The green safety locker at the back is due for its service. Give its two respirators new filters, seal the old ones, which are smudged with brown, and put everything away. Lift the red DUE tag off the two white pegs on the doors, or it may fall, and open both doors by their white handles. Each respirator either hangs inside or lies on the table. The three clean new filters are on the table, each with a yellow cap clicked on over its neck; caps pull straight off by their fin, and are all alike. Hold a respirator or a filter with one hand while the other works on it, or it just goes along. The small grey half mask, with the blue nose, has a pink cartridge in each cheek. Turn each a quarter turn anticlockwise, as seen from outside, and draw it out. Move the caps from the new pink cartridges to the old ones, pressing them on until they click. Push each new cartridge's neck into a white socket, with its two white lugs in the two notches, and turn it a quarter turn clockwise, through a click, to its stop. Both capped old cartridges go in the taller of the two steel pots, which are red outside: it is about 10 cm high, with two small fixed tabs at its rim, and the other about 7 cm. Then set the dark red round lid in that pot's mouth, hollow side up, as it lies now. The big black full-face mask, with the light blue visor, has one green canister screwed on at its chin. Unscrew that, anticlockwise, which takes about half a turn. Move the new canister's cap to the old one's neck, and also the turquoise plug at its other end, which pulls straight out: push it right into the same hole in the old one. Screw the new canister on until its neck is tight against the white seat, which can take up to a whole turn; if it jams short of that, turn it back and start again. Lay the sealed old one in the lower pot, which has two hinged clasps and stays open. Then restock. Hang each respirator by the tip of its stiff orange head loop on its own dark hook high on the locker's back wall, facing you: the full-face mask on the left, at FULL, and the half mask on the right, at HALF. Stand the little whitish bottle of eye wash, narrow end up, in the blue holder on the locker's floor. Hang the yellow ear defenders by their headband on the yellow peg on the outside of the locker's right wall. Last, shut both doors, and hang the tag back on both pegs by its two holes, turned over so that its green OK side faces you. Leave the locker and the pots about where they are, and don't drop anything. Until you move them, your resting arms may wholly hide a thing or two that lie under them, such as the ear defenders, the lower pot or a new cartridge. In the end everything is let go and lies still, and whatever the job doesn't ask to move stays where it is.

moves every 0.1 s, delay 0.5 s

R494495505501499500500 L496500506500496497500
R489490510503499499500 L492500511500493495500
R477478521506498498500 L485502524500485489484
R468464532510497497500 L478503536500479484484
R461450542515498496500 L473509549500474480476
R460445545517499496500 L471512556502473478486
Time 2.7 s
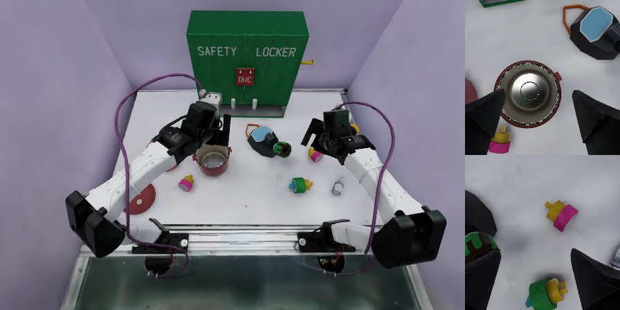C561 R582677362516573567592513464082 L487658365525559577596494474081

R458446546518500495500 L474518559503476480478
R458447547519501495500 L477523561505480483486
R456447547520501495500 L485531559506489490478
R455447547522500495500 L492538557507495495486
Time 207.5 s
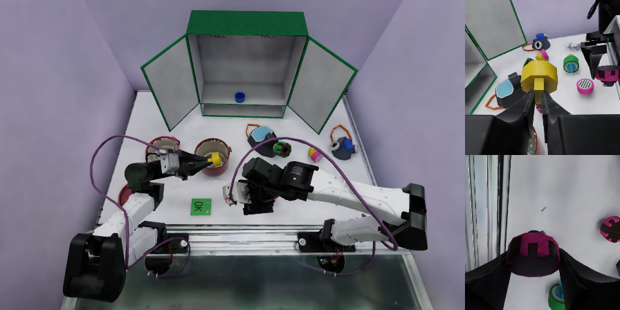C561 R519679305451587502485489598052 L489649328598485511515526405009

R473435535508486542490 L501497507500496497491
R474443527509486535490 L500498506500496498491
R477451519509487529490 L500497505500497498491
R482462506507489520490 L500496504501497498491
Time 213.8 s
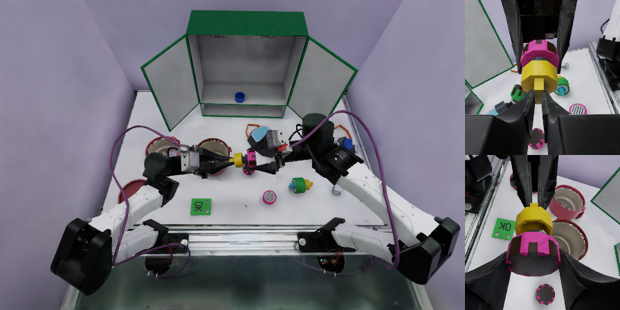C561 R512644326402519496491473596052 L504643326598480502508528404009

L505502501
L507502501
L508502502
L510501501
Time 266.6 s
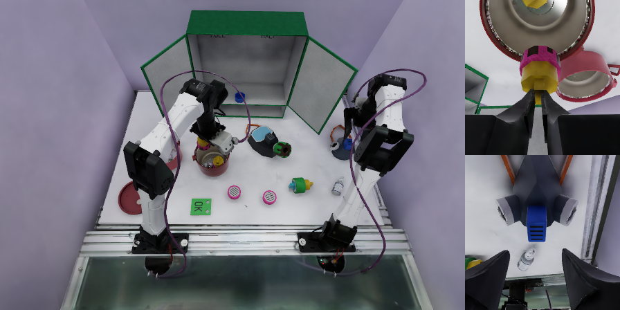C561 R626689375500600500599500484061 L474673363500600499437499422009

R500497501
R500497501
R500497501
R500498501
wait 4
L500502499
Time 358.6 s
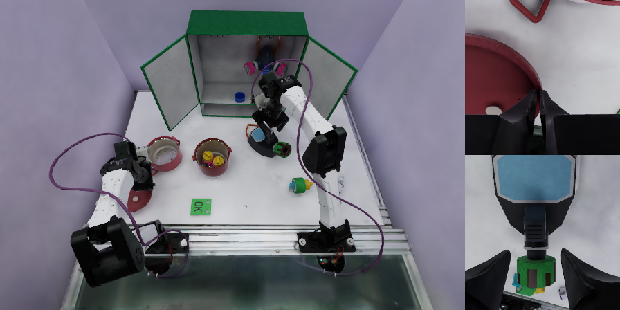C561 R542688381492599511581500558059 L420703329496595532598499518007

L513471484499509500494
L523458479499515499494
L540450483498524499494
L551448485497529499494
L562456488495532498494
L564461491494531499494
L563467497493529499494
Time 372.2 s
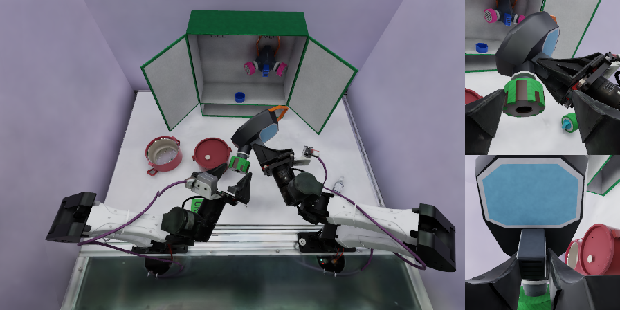C561 R521644341470490595520597517026 L505637319543476587583472451080

R507460496508501514490
R506464497507500512490
R504471498505500510490
R502480498503499507490
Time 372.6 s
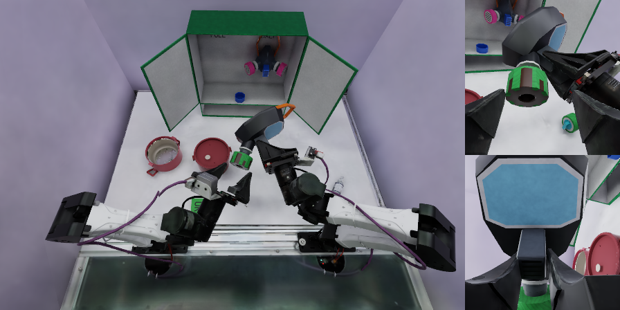C561 R524642342475487596517597517026 L505636319543476587583473451080

R500492499501499503490
R498502500
R496508501499499497490
R496508501499499497490
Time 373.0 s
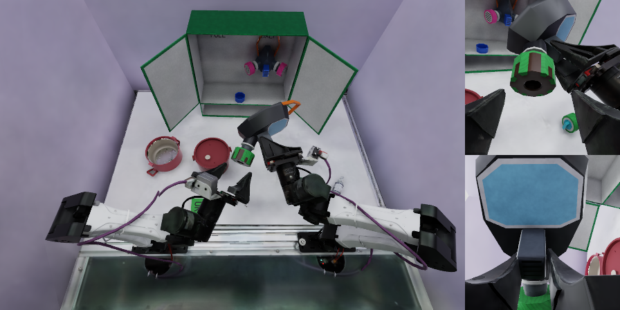C561 R525635342478480595509597522026 L505636319543476587583473451080

R496508501499499497490
R496508501499499497490
R496508501499499497490
R496507501
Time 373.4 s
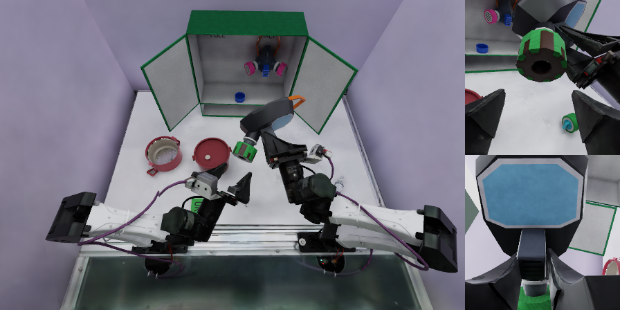C561 R527629341479476595502597525026 L505636319543476587583473451080

R497506500
R498505500
R499503500
R499502500
R499502499
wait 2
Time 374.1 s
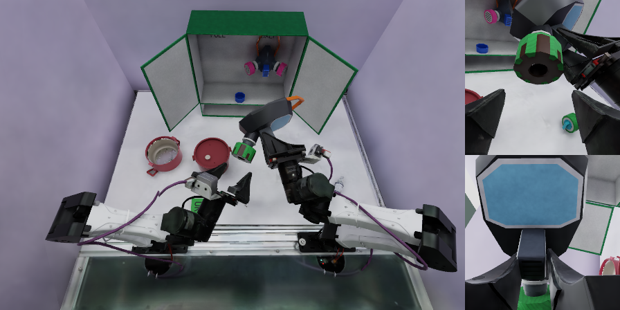C561 R526630341479477595504597524026 L505636319543476587583473451080

hold
hold
L500500502
L501500504500501500500
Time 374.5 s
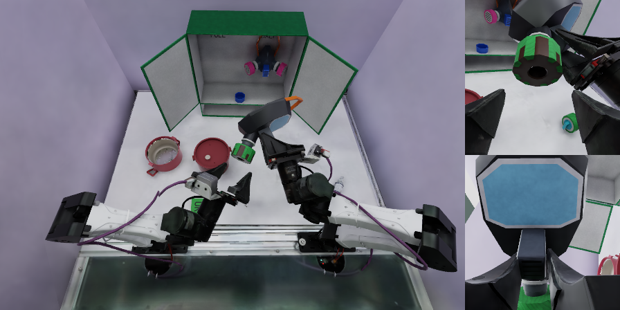C561 R525631341478477595505597524026 L505636319543476587583473451080

L501499506
L504499507
L506497506501504500500
L508496506501504499500
L509496506501505499500
L510496506501505499500
L511497506501505500500
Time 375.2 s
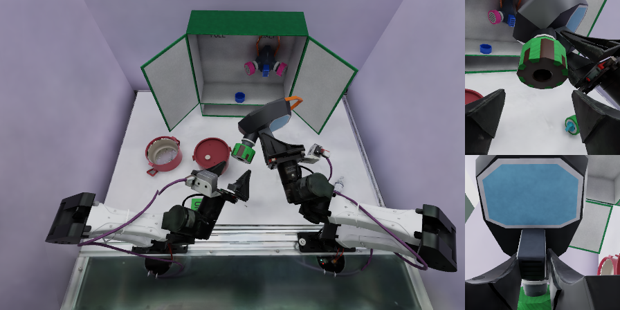C561 R525631341478477595505597524026 L505637321541476588584473453080

L511498506501504501500
L512499506500504501500
L512500506500504501500
L511500505500504500500
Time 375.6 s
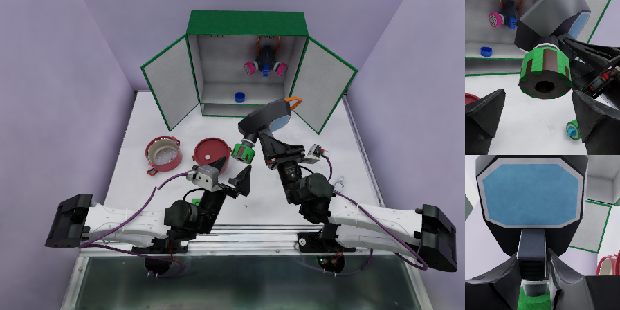C561 R525631341478477595505597524026 L505635324541476588584473453080

L510500503500504500500
L510500503500504500500
L509499504500504500500
L508499503500503500500
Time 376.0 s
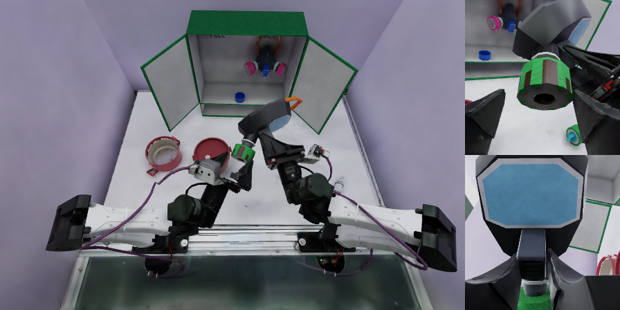C561 R525631341478477595505597524026 L507634328541475588584473453080

L507500502500503500500
L507500500500503500500
L506501500500503500500
L505500499500503500500
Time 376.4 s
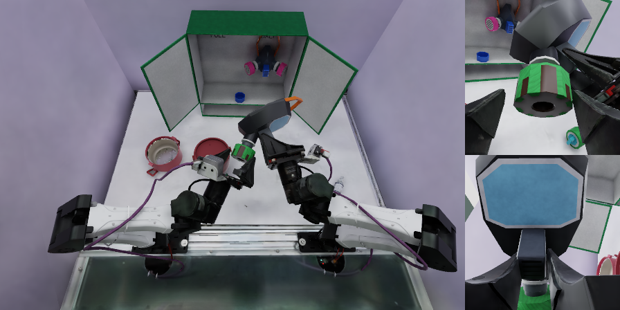C561 R525631341478477595505597524026 L508634330542475587584473452080

L504501498500503500500
L504500498
L504500498
L503500498
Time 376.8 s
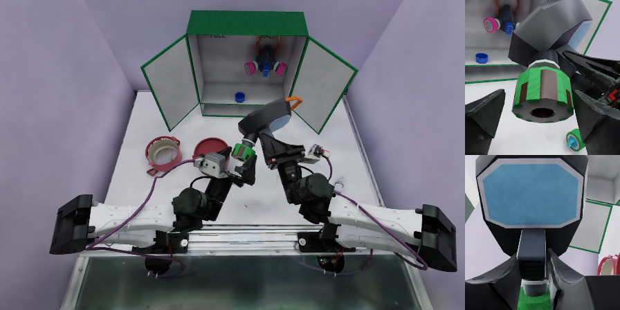C561 R525631341478477595505597524026 L509633331542475587584473452080

L502500499
hold
hold
hold
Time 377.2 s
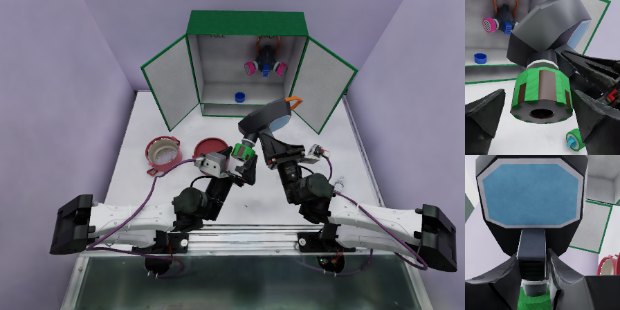C561 R525631341478477595505597524026 L510633331543475587583474451080

hold
hold
L500500499503498506500
L500500498507496512500
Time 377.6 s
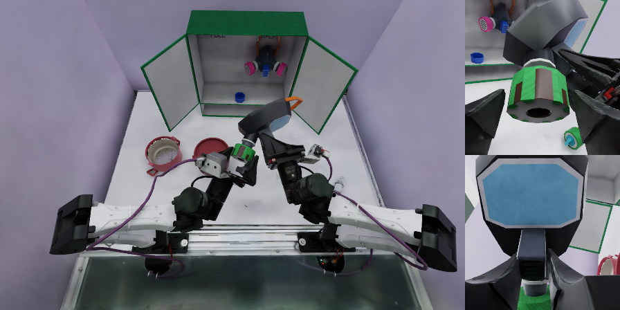C561 R525631341478477595505597524026 L511634331545475586582474450080

L500501498514491525500
L499501499520487536500
L498499499524484544500
L494496500527483548500
L491493501528481549500
L491493500528481550500
L492493499527480550500
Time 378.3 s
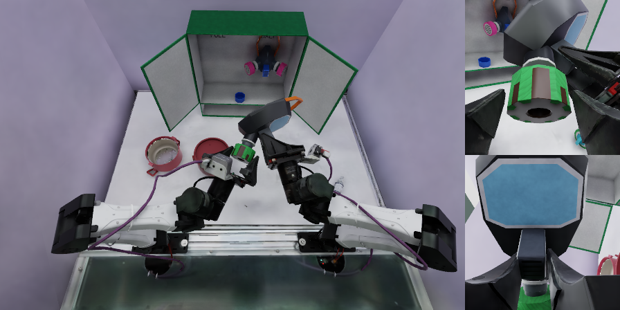C561 R525631341478477595505597524026 L511635331545475586586488451080

L492493499527481550500
L491493499523483542500
L491492498519486534500
L492493498513490521500
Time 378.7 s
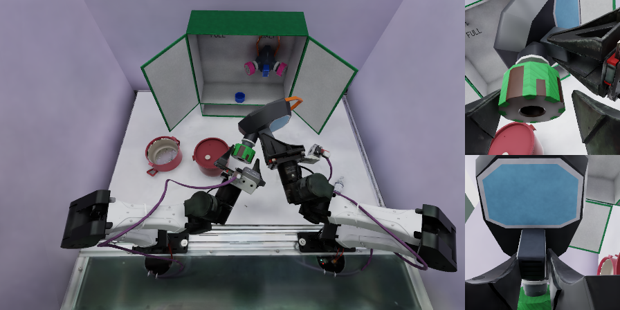C561 R525631341478477595505597524026 L513636331546475585585539465080

L493494497508493511500
L494496497504496505500
L495498497502497502500
L496499497
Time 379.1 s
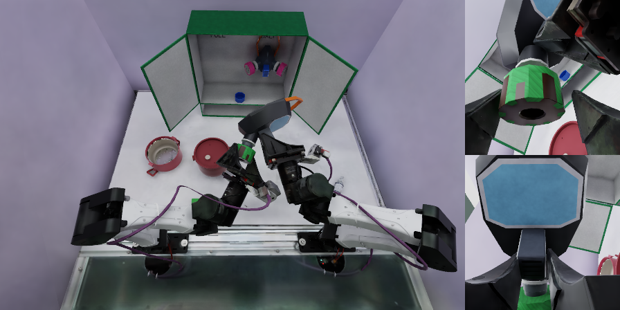C561 R525631341478477595505597524026 L513636331546476586560580491080

L496499497
L496500498
L497502499
L498502500
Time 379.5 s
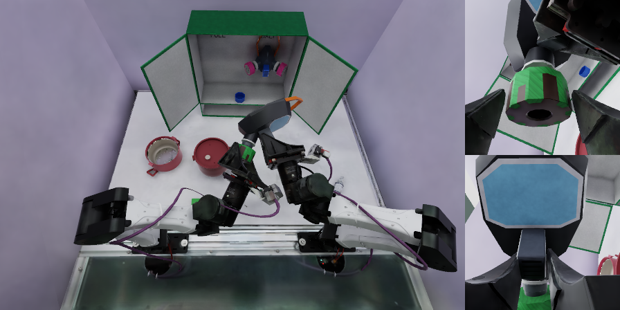C561 R525631341478477595505597524026 L512634331545475586548588501080

L500503500
L501504500
L501504500
L501503500
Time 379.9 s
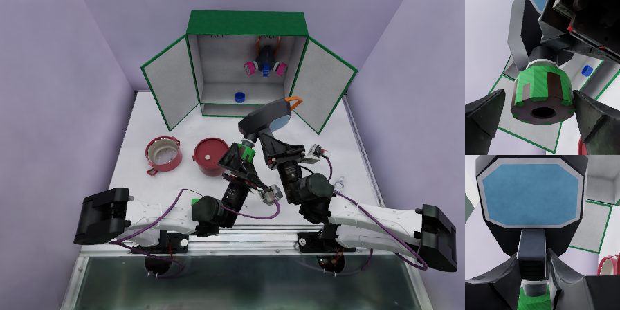C561 R525631341478477595505597524026 L512633330544474586548588502080

L500502500
L500502500
L500502500
hold
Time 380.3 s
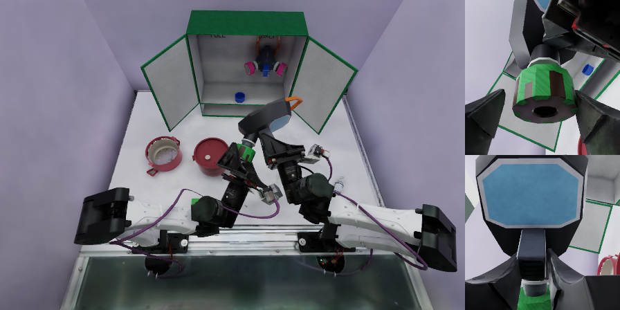C561 R525631341478477595505597524026 L511633330543474587549587502080

hold
hold
hold
L502501499500500499500
L504502498
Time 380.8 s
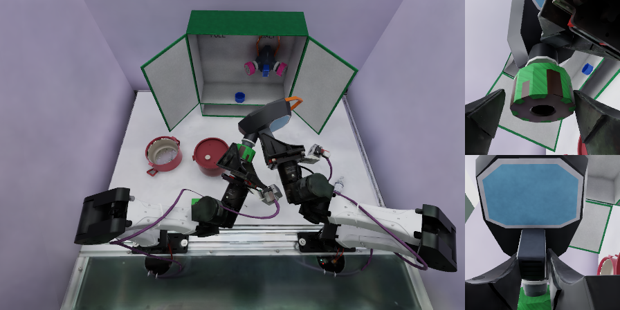C561 R525631341478477595505597524026 L511634330543474587548588502080

L503502498
L502501498
L500498499
L499497500
L499498500
L499498500
L499498500
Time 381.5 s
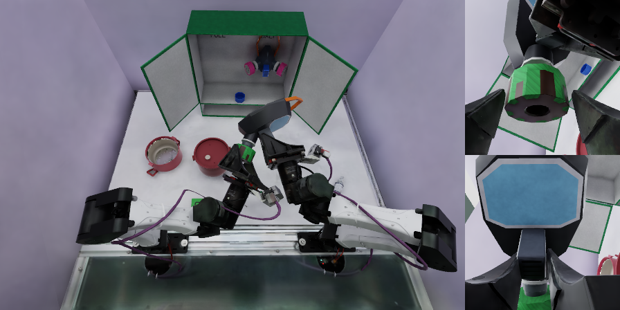C561 R525631341478477595505597524026 L512635330544475586547588502080

hold
L499498500
hold
hold
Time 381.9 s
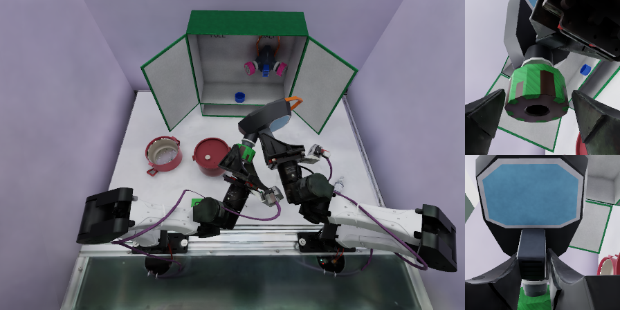C561 R525631341478477595505597524026 L512635330544474586548588502080

hold
hold
hold
L501499500500499500460
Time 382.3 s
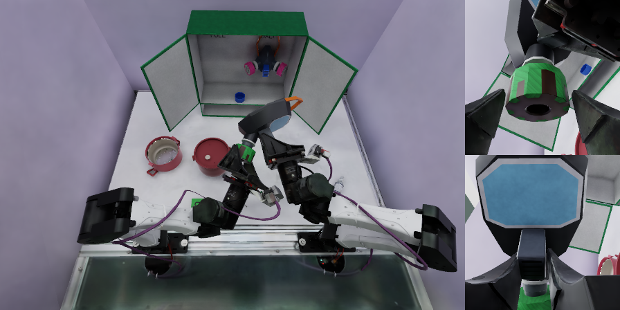C561 R525631341478477595505597524026 L512635330543474587549587502080

L501499500500499500460
L501499500500500500460
L501499500500500500460
L501499500500500500460
L501499500500500500460
hold
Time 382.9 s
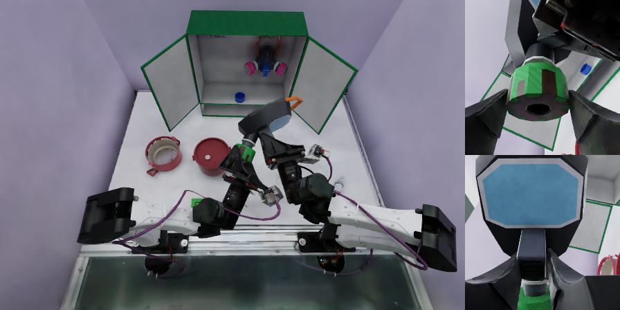C561 R525631341478477595505597524026 L512635330542474587549587502066

hold
hold
hold
L500499500497502493490
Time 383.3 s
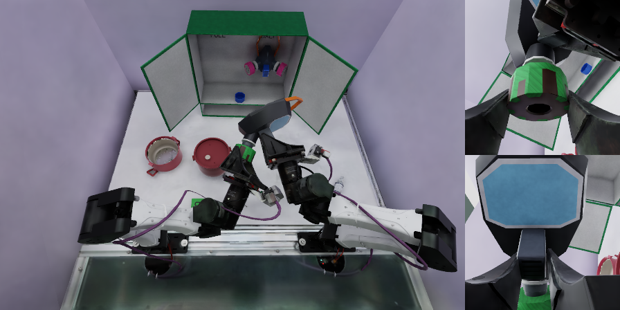C561 R526631341478477595505597524026 L512635330542474587549587503062

L500499500495504487490
L500499501489508474490
L499499501484512464490
L499499500480515456490
L499500500479516452490
L500500499478517451490
L501501499478517450490
L501503499478518451490
R499502501 L501504499479518451490
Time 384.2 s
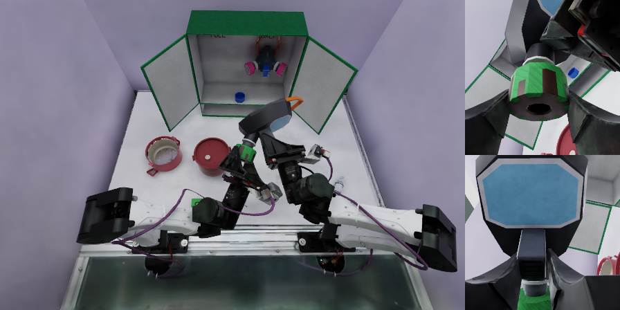C561 R526631341478477595505597524026 L512635330542474587565576492062

R499503501 L501505499479519451490
R499503501 L501505498479519451490
R499503501 L501505498479519451490
R498503501 L501504498479519451490
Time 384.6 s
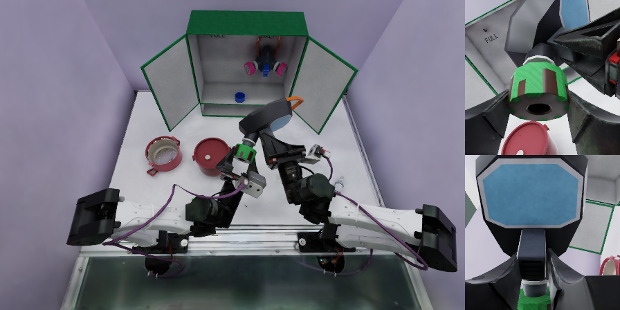C561 R526630341478476595503597525026 L512633330541473587588536470062

R498502500 L502504497479519451490
L502502497479519450490
L502501496479520450490
L502500496480520449490
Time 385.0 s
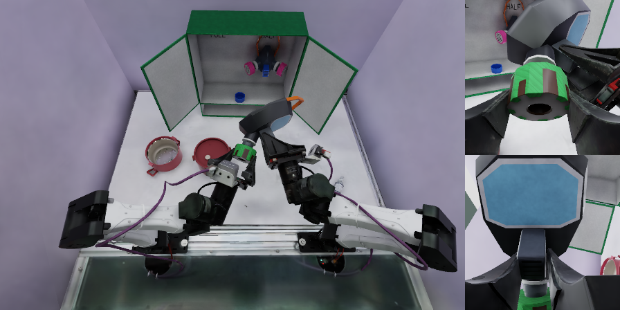C561 R526630341479476595503597525026 L511633330540471587588485455062

L502499495480521449490
R499499499 L502499495480521449490
R498499499 L501498494480521449490
R498499499 L501498494480521449490
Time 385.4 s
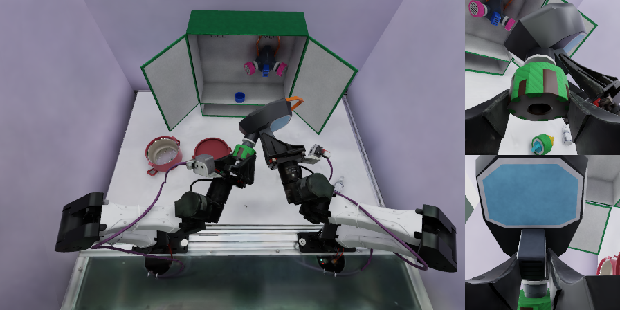C561 R526631342479477595505597524026 L510635330538472588565441453062

R498499499 L501498494480520448490
R498499499 L501498494481520448490
R498499499 L501498494481521448490
R498500499 L501499493481521449490
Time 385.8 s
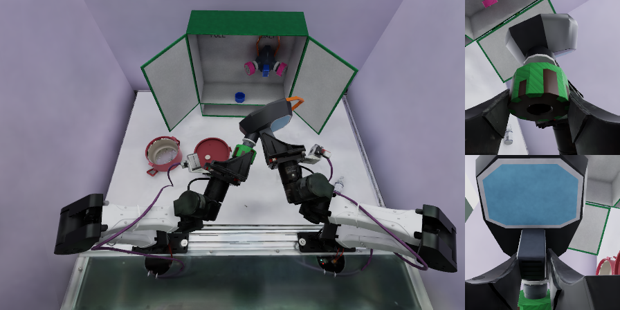C561 R526631342479478595505597524026 L510635330537472589524411462062

R498500499 L501499492484519457490
R497501499 L501499493487517464490
R497501499 L500499494492513476490
R497501499 L500499494496510484490
